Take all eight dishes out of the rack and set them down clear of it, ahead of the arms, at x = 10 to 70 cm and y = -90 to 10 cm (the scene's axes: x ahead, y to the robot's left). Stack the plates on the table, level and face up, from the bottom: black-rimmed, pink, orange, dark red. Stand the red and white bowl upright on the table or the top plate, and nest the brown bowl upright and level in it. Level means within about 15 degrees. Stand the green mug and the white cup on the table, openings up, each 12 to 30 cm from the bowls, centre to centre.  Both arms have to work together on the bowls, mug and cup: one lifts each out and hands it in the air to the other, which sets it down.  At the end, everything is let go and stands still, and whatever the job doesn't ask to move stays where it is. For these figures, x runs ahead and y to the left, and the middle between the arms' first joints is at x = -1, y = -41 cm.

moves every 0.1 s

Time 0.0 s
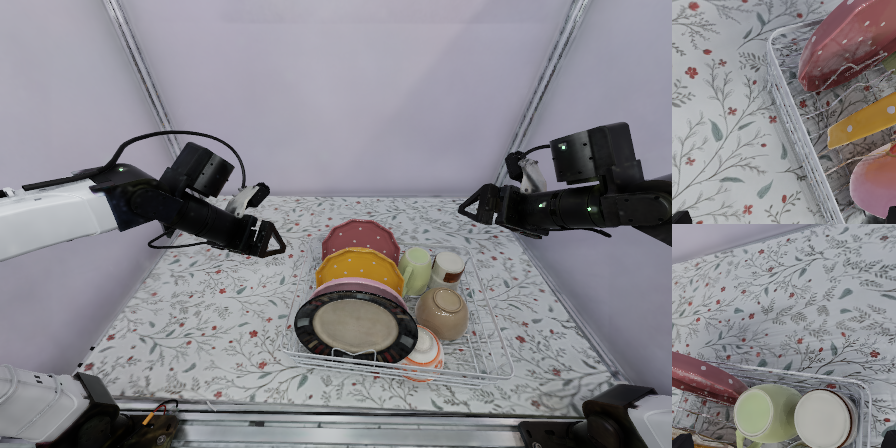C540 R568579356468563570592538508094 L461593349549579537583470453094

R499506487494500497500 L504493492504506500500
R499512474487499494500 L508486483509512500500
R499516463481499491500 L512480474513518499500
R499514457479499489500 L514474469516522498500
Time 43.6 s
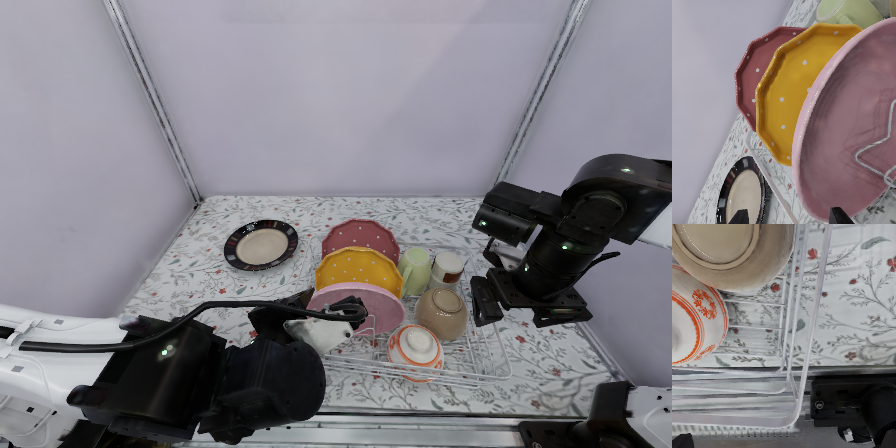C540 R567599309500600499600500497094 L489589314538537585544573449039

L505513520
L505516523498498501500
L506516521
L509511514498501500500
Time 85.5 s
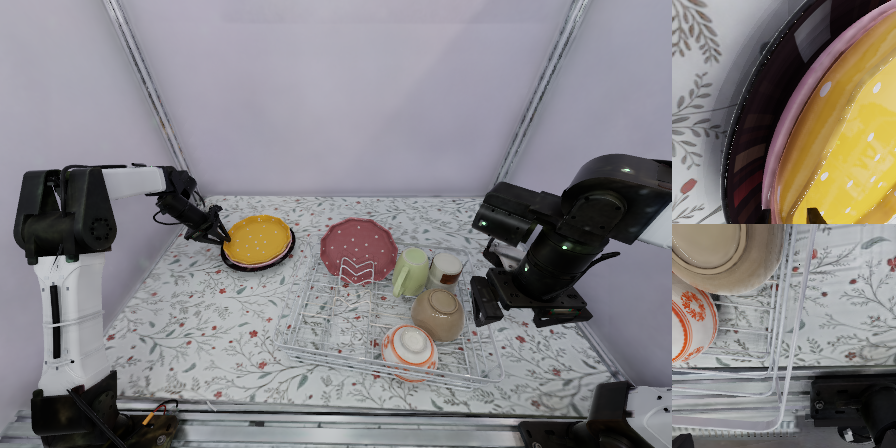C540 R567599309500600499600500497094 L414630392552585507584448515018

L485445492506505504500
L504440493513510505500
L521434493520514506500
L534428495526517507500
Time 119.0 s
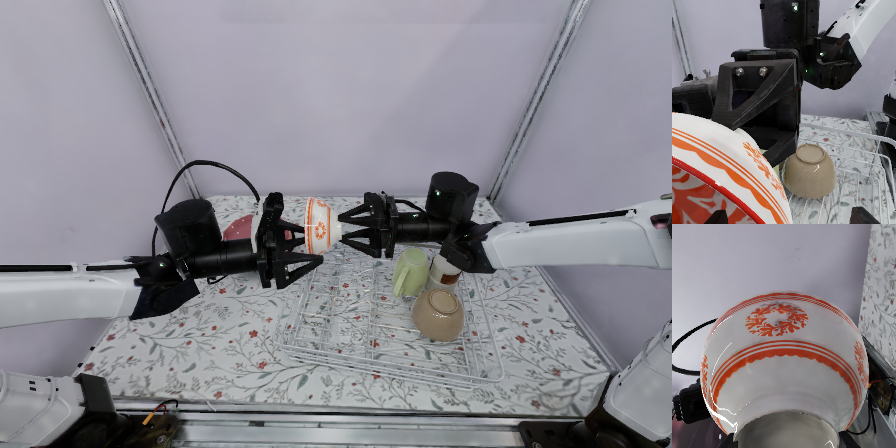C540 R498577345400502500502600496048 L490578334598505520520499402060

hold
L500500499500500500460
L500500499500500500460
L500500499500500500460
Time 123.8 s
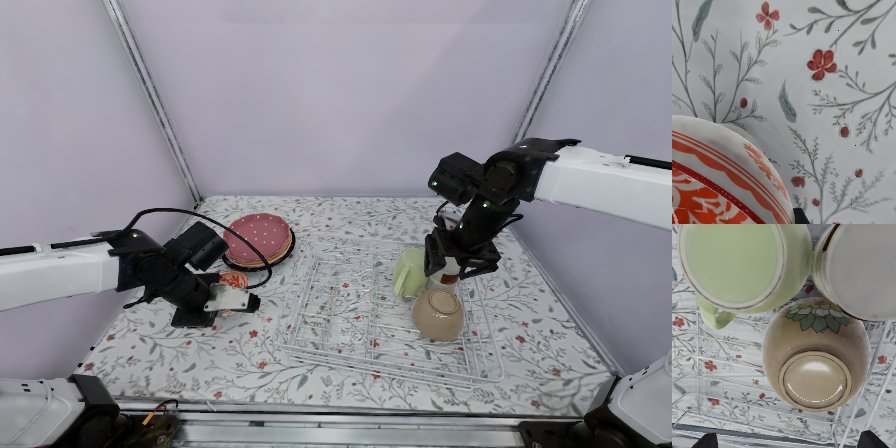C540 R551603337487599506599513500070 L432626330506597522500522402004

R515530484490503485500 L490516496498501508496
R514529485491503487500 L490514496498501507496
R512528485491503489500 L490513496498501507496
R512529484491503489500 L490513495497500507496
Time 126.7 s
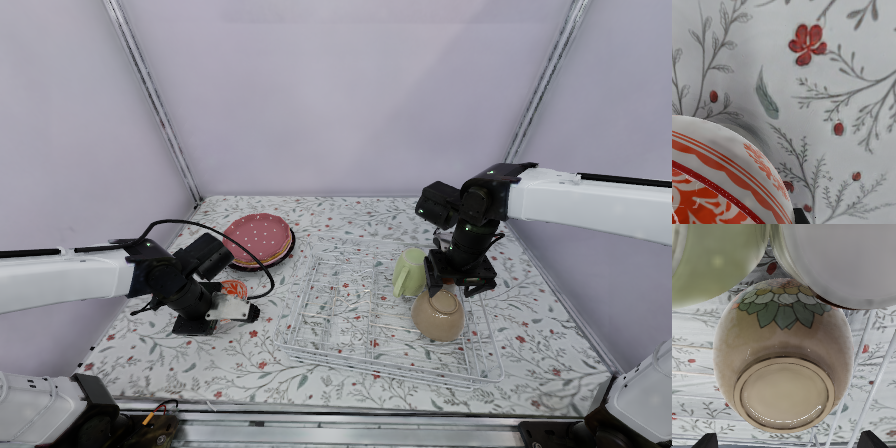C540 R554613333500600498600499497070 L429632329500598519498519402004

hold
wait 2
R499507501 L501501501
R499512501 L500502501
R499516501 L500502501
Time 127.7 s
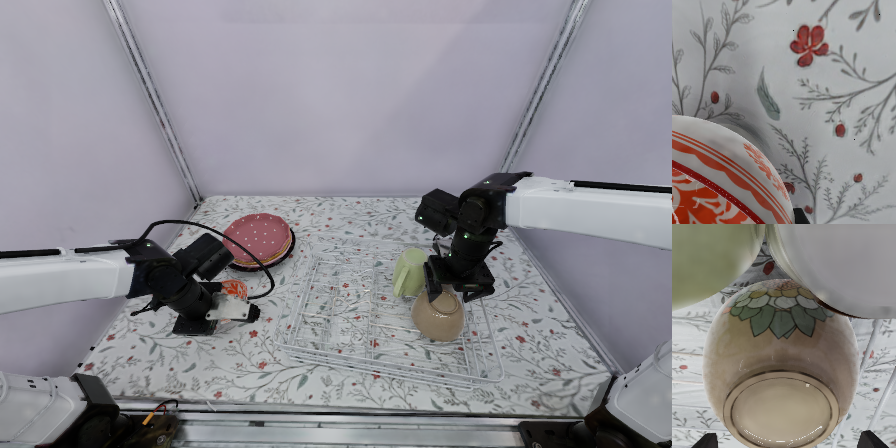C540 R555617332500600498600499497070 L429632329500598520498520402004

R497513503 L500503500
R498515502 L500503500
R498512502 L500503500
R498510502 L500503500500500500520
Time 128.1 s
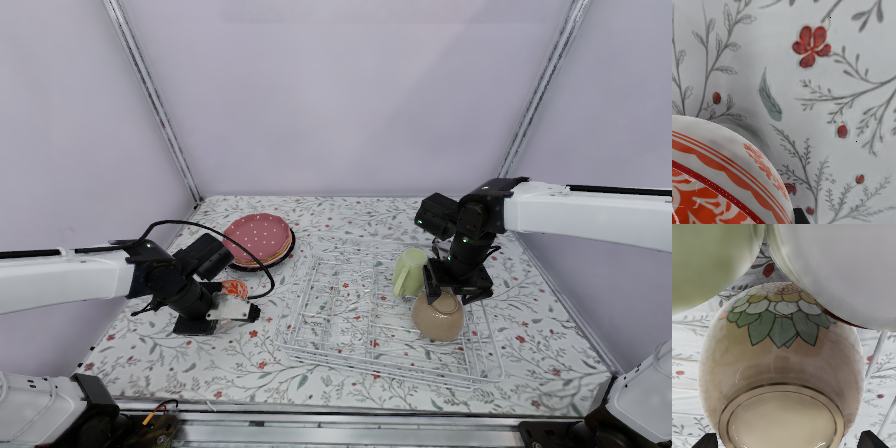C540 R555619333500600498600500497070 L429632330500598521498521402005

R497507503 L499503499500499500520
R498507502 L499502499500500500518
R498507501
R498507501
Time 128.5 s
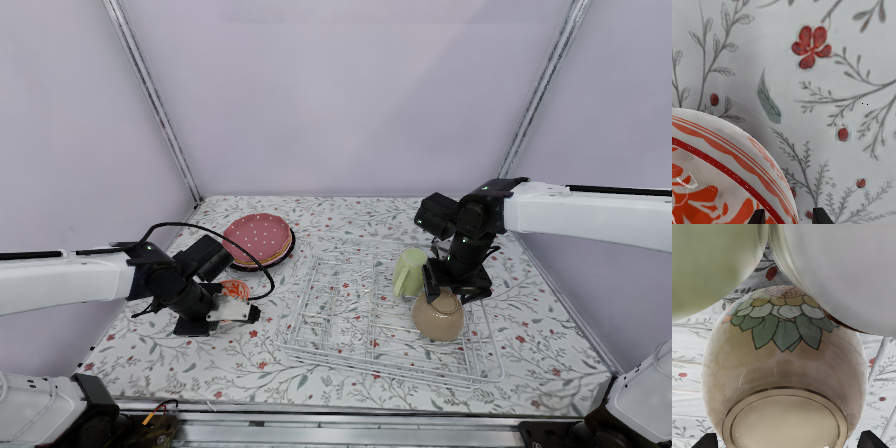C540 R554620333500600499600500497070 L429633330500598521498521402023

R499507501
R499506500
R500505500
R500503499
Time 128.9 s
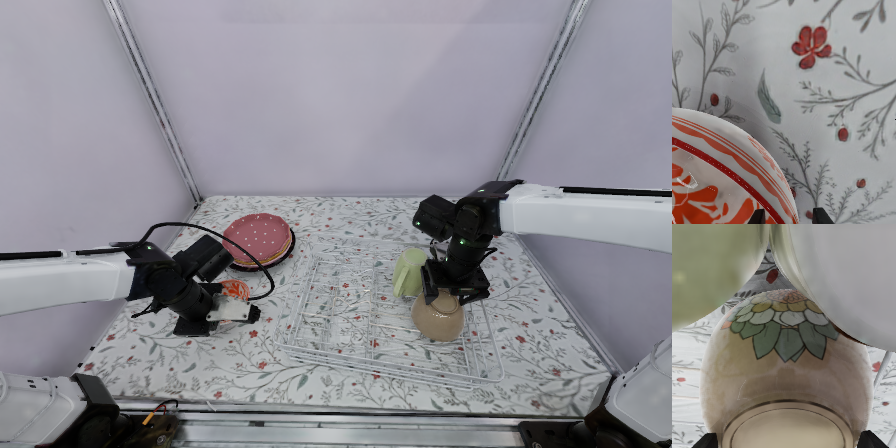C540 R554621333500600499600500497070 L429633330500598521498521402023

hold
hold
hold
R500499500499500500460
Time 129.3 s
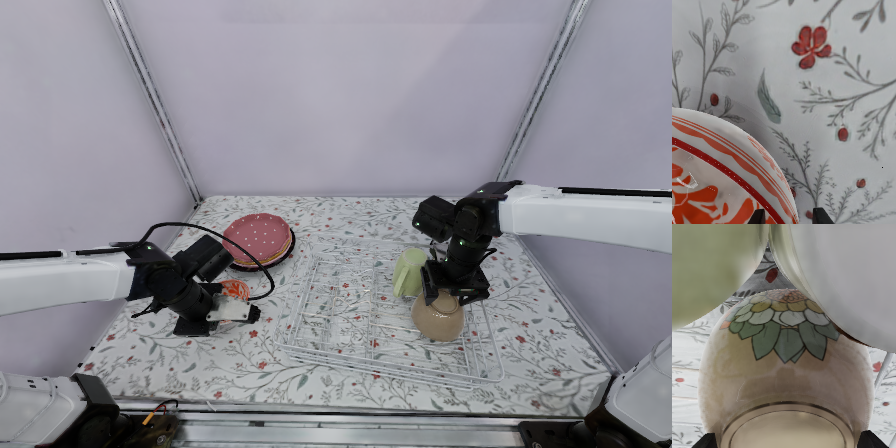C540 R554621333500600499600500497065 L429633330500598521498521402023

R500499500499500500460
R500500500499500500460
R500501500499500500460
R500501500499500500460
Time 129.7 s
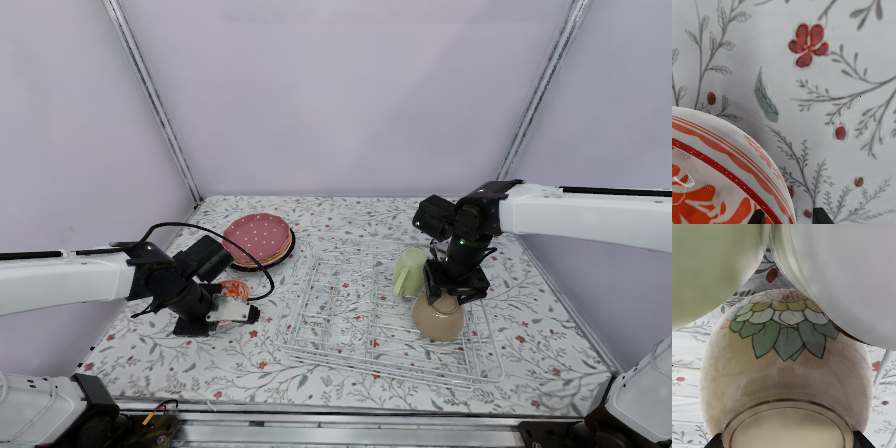C540 R554621333500600499600500497059 L429633329500598520498520402023

R500501500499500500460
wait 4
R503493491497502498490 L501484497
R506485482495504496490 L501469493
R505476473494504495490 L502457492500500498500
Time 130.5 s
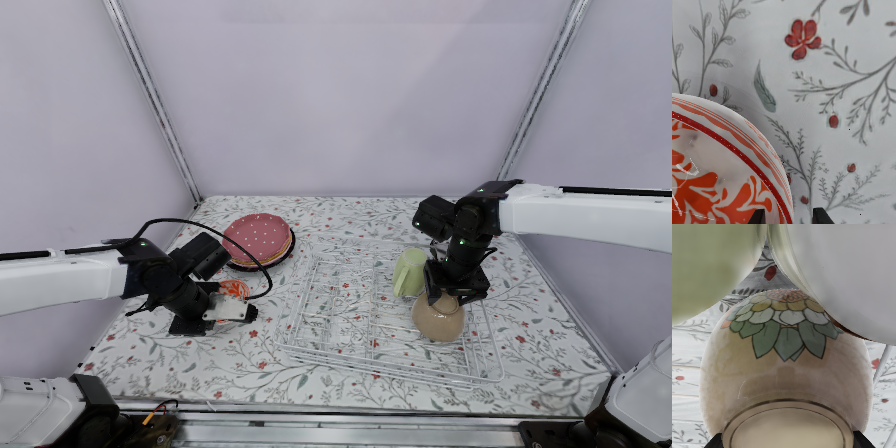C540 R554621332501600497600499496059 L429628329501598521497521402023

R504467465494505494490 L504453492500499495500
R503456463495504495490 L504464490497499492500
R503448464496504495490 L506474489495499489500
R506449470498504497490 L507484490494499489500
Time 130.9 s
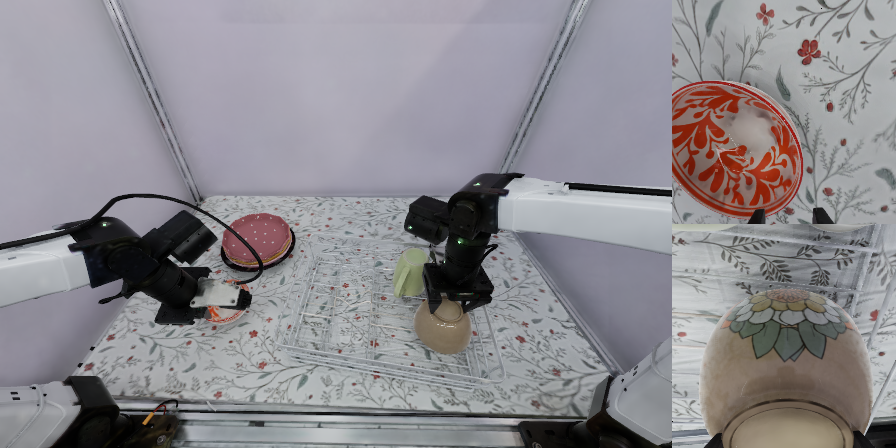C540 R552614324506599492600494496060 L431617327508597523498523403023

R500447481502502501490 L511485494495500487500
R492448492506501506490 L514485497496500485500
R482445501509499511490 L517484499497501483500
R485455502508499510490 L515486501498501486500
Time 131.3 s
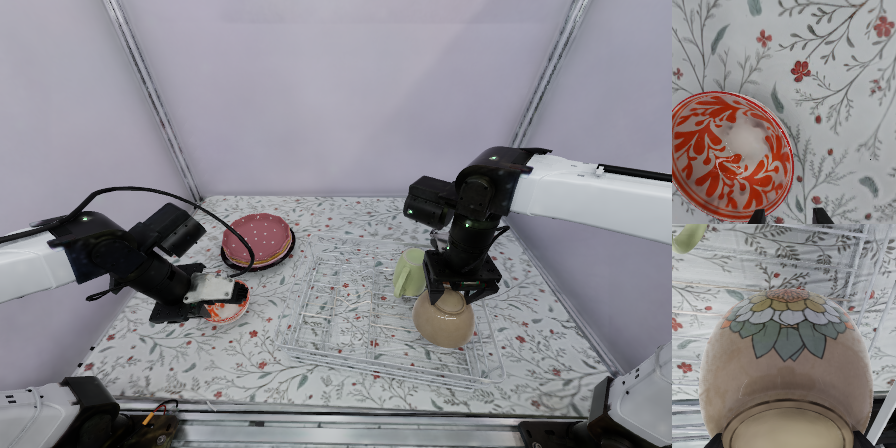C540 R548602323503600495600497497060 L432614326518596519502519402023

R488454498506500513490 L519483502499502483500
R491451493503501515490 L524480503499502480500
R493457492502501514490 L521482503499502483500
R490454495503501520490 L524479505500502480500
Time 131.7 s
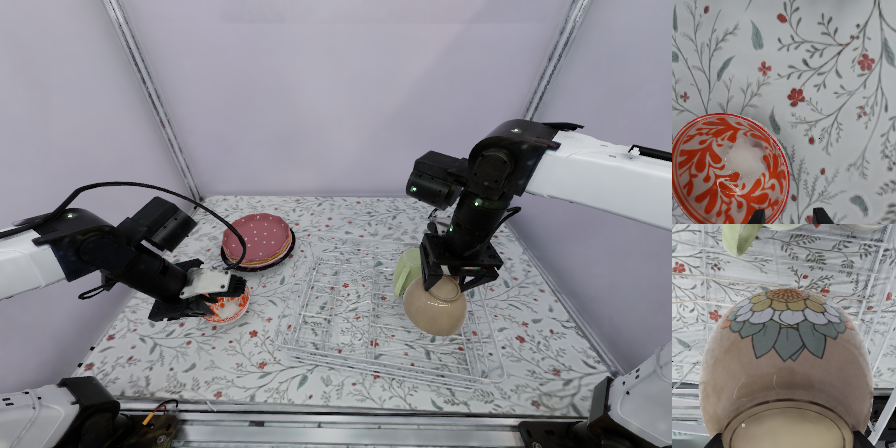C540 R544594323494600497600506498060 L436611325530594517504516401023

R489455497503501524490 L527477506500502478500
R483451501503501529490 L530474507500502474536
R478447506504501534490 L533471508501502472536
R473447509505500536490 L535469508501502471523
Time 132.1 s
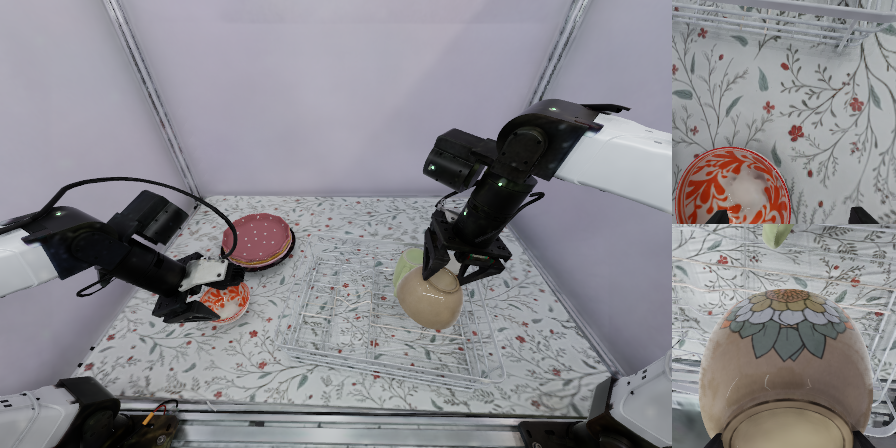C540 R541587323476597495597523494060 L441606326547587516506515401059

R468447511506499538490 L535469508500502470500
R464448514507499539490 L534469507499502470500
R461447515507498540490 L533471506498501470500
R459449516508498540490 L533472505498502470500
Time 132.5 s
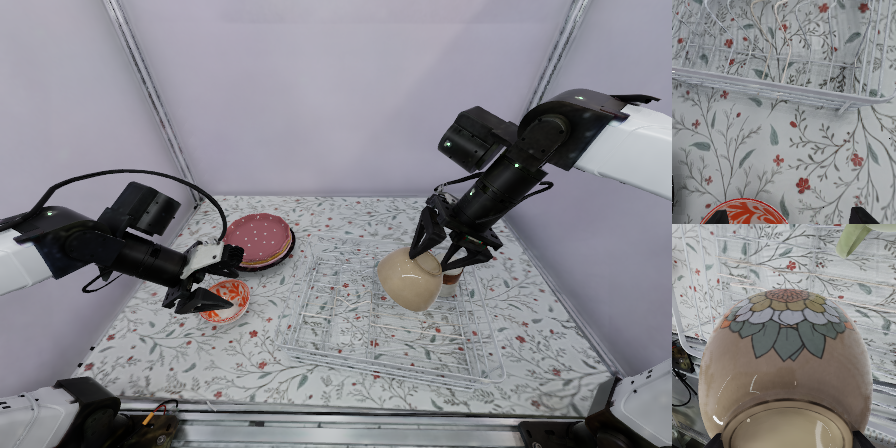C540 R533581328452588496588548493060 L449599328566574516508514401059

R458452516507498540490 L532474503497502470500
R457456516507499541490 L531474503497502471500
R457456518507499542490 L531473504497502470500
R456456520508499543490 L530471504497502470500
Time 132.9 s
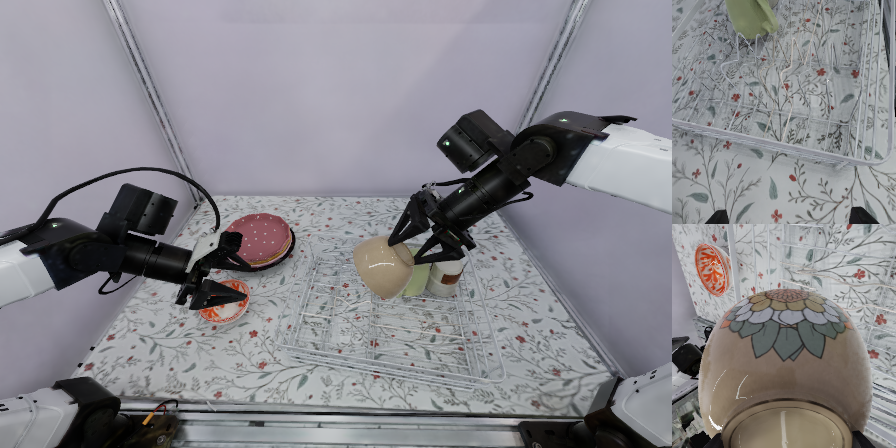C540 R524581332432573496573567490060 L456594328581557515511510401059

R456454521510499544490 L530470504497502470500
R456454521511498545490 L530468503498503470500
R457454520512498545490 L530467502498503470500
R459452520513498545490 L529466501499504471500
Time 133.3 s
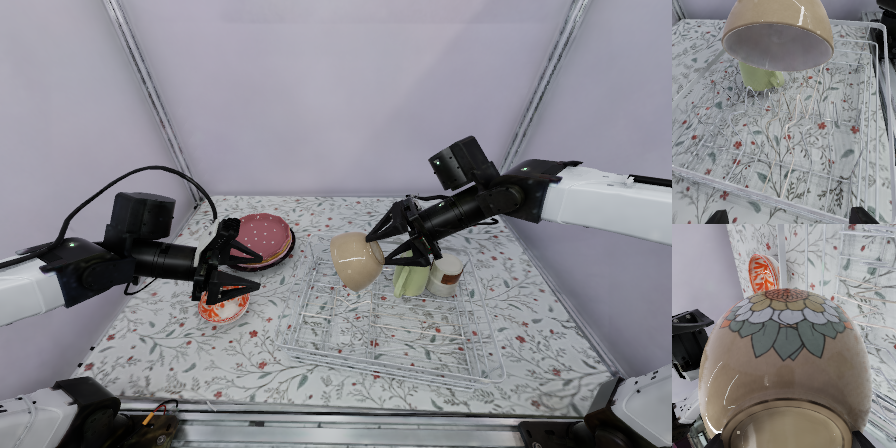C540 R514585337417556498556582485059 L462590330590540515515505401059

R463450518514497543490 L526466500500504473500
R469449515514497539490 L521469501500504477500
R475453512514496535490 L517474501500504480500
R480455507514496531490 L515479500500503483500
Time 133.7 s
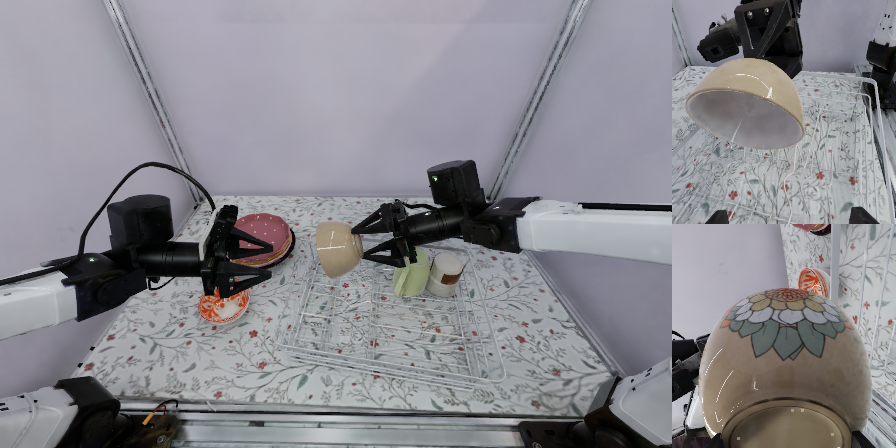C540 R506586344405532503531594484059 L468583331597519514514501401059

R483455503514496528490 L512483499500503486500
R485455501514496525490 L511485498500503488500
R487456499514495523490 L509487499500503489500
R490456496514495520490 L507491498499502491500
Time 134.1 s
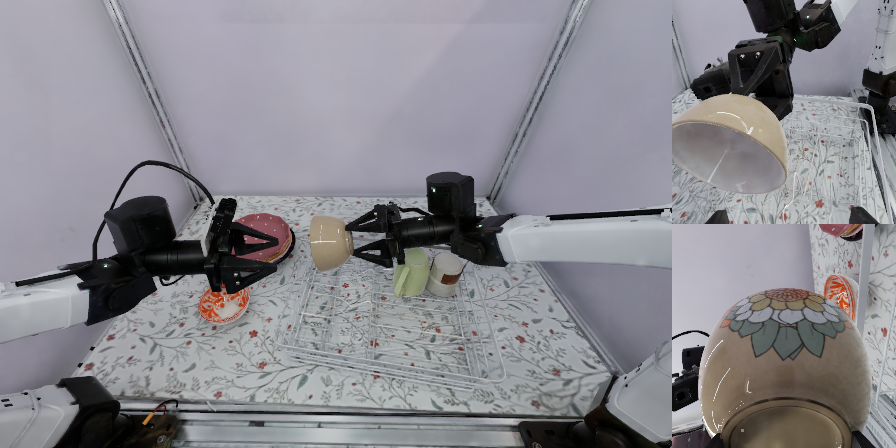C540 R502586346402520504519597485059 L471580331599510513513500401059

R492459495513495519490 L506493498499502492500
R492461495513496518490 L506493498499502492500
R492463494513496518490 L506494499499502493500
R494464494512496516490 L505497499499501494500
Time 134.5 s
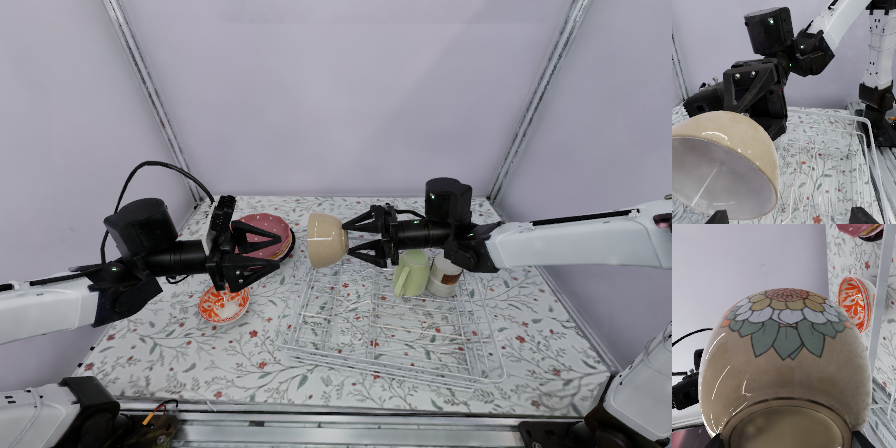C540 R500587347401513504513598486059 L473578331599504512512499401059

R497462493512496514490 L503498499499501496500
R498459493512496513490 L502499499500501497500
R499458492513496512490
R499460492512497511490
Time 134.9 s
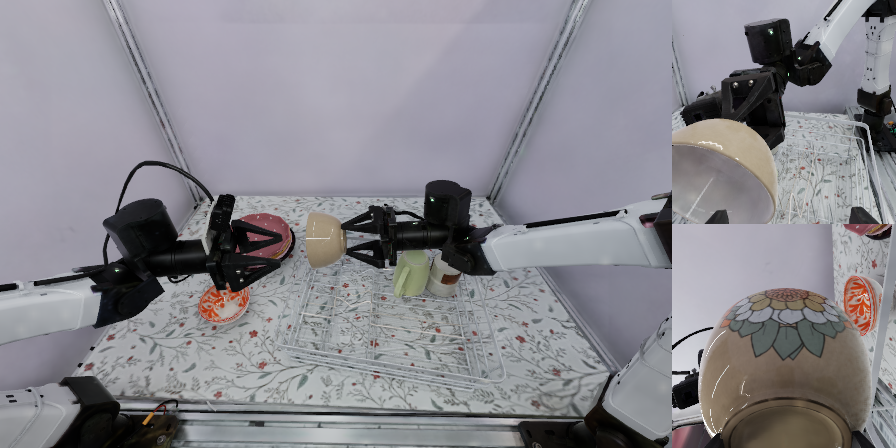C540 R500586347401511504510599487059 L473577331599502512512500401059

R500462493512497511490 L501502499
R500463493511497510490 L501502499
R500466494511498509490 L501501499
R501470495509499508490
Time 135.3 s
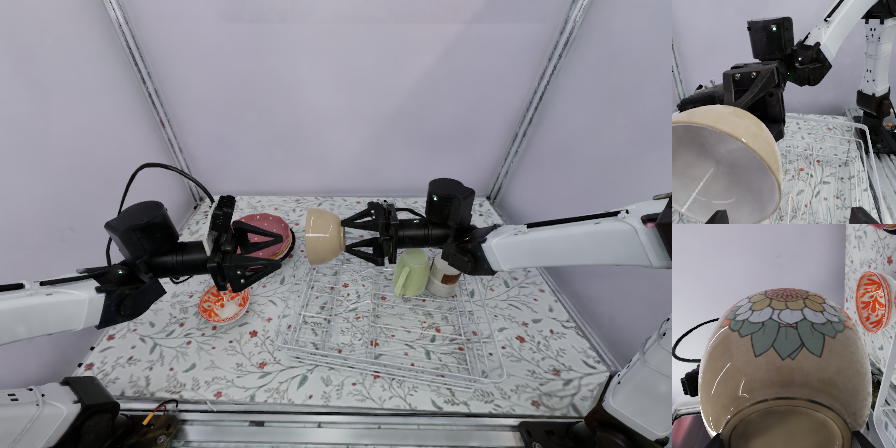C540 R499584346400507502507599490059 L473577331599501512512499401059

R501475497508500507490
R501483499506500505490
R500493501503501502490
R499502503
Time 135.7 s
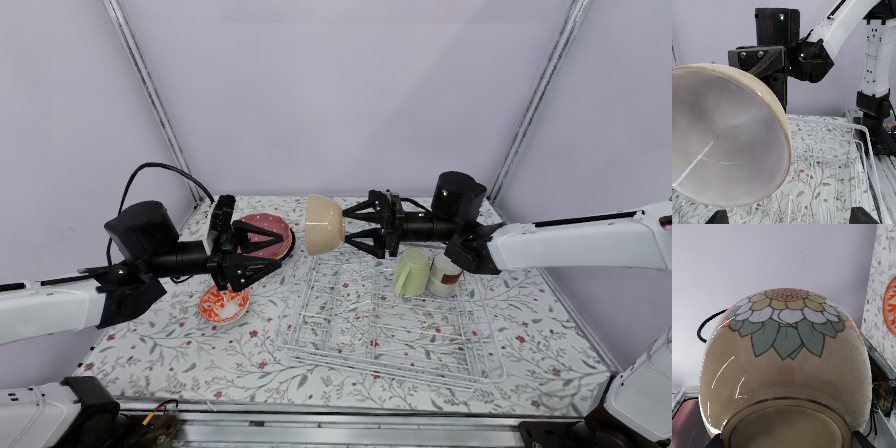C540 R500576345400500501500600498059 L473577331599501512512499401059

R499505503
R499505503
R499505503
R499505503
R499505503
R499505502
R499504502
R499504502
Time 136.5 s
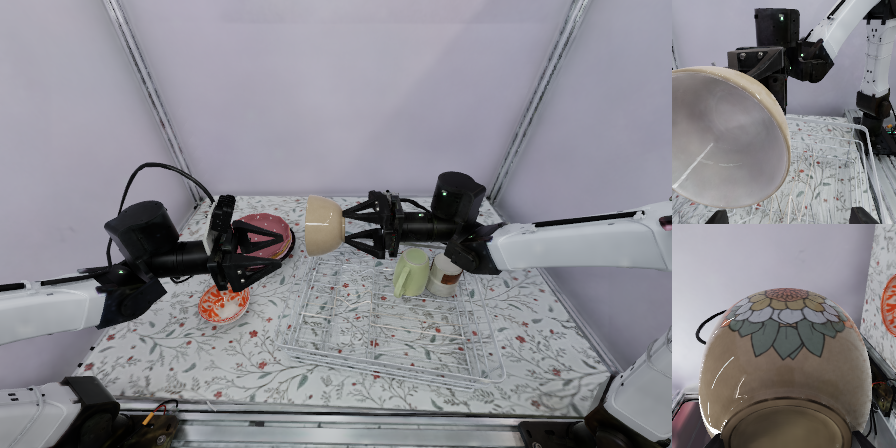C540 R500576345400500501500600498059 L474577331599501511511499401059

R500503502
R500502502
R500501501
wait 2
L512501501
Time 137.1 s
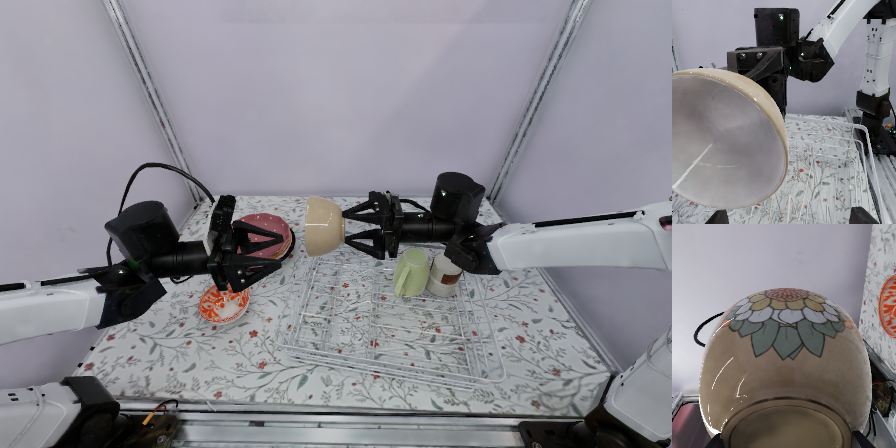C540 R500577345400501502501600497059 L474577331599501511511498401059

L522501503
L526501505
L524493510502498499500
L520482514506496497500
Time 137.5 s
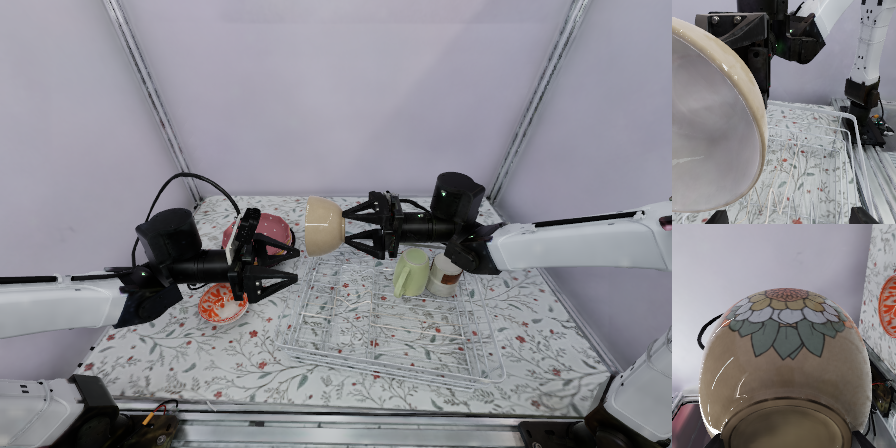C540 R500577345400501502501600497059 L481583329600506506507492401059

L518477514507496496500
L515479512507496496500
L513482512506496496500
L510482511506496496500
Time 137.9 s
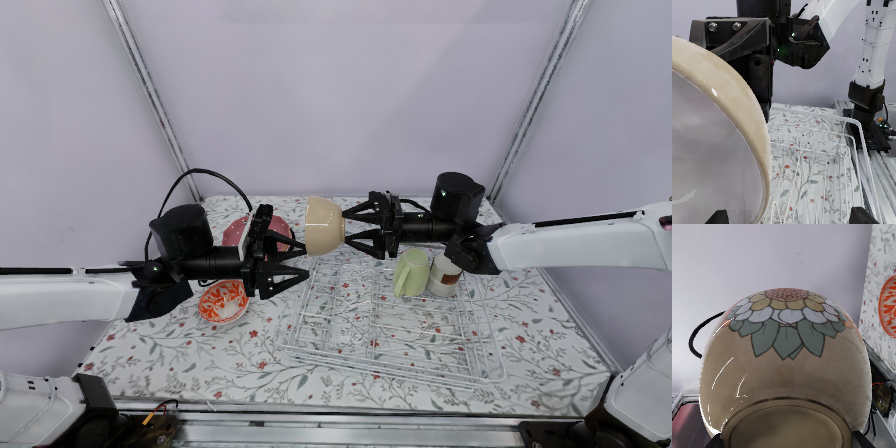C540 R500577345400501502501600497059 L485583330600507507507493401059

L510481511507496496500
L510480510507497495500
L511480510507497495500
L510481510507497496500
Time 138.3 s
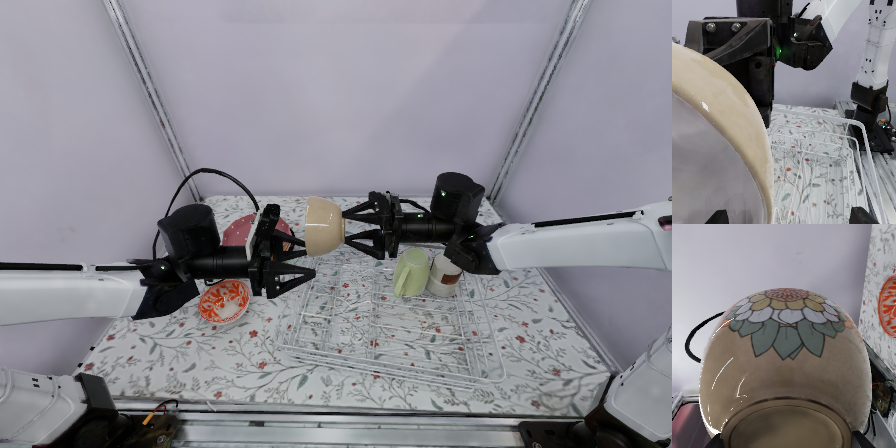C540 R500577345400501502501600497059 L488583330600507507507493401059

L507481509506497496500
L504480509507497495500
L503481508506497496500
L502482508506497496500
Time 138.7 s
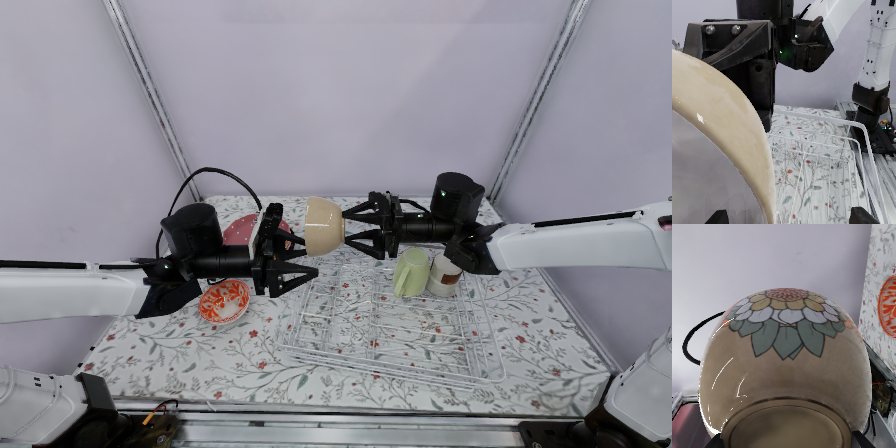C540 R500577345400501502501600497059 L488583331600507507508493401059

L502482508506497496500
L502484507506498496500
L501489505504498497500
L500494503502499498500
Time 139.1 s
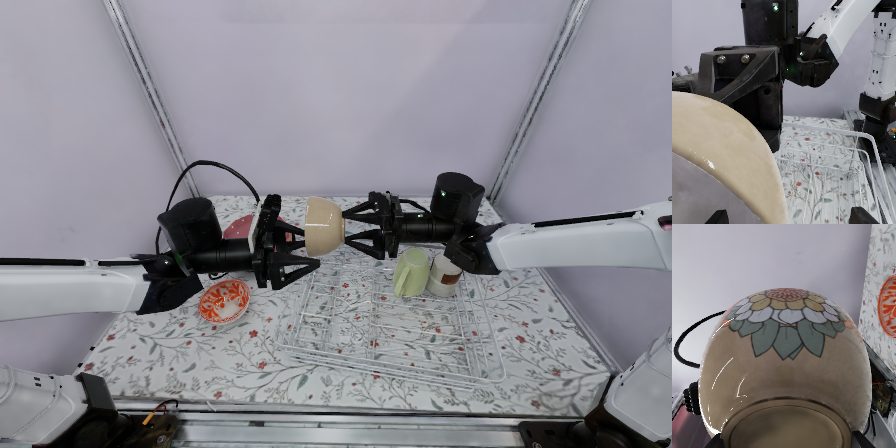C540 R500577345400501502501600497059 L489579333600503509509498400059

L500499502
hold
hold
hold
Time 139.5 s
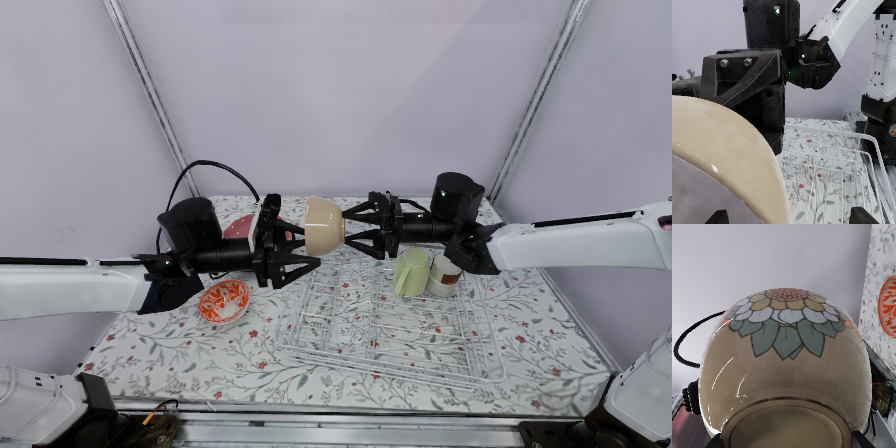C540 R500577345400501502501600497059 L489578333600502510510498400059

hold
L500500499500500501460
L500500499500500501460
L500500499500500501460
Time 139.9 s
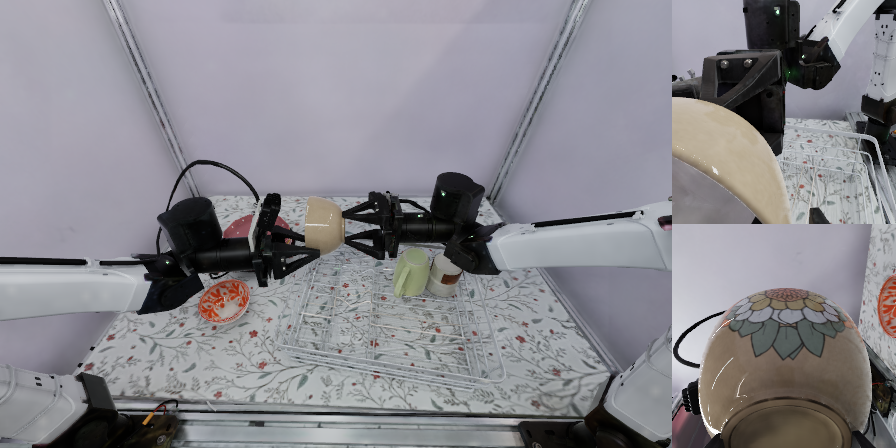C540 R500577345400501502501600497059 L489578333600502510510499400017

L499501500500500501480
L499501500499500501487
L499501498
L500501498
L500501498
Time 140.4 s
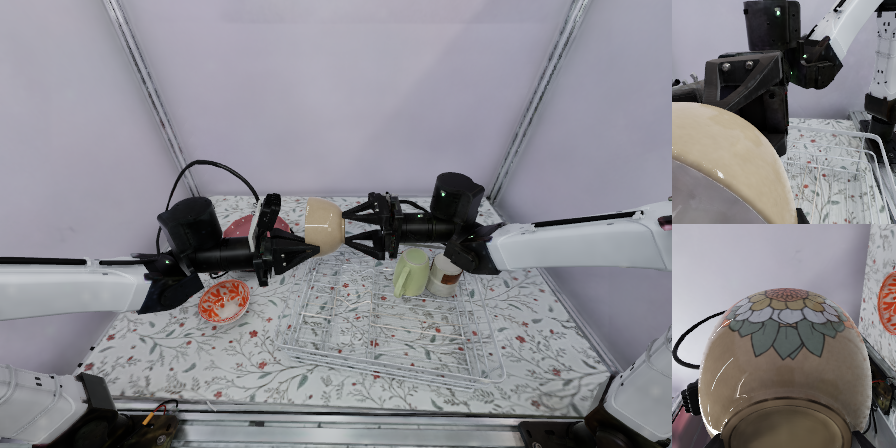C540 R500577345400501501501600496059 L489578333599502510510501401004

L499502499
L499502499
R500500501501500500528 L499502499
R500500502501500500528 L500502499
